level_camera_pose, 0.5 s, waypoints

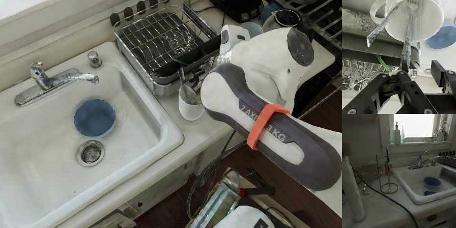R 63 594 423, -46 80 39, -62 2 -78, 36. Camera 816, 0 89 46, 100 0 0
R516649356454580539438502422036

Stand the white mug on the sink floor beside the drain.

R517651346491600505474503403036
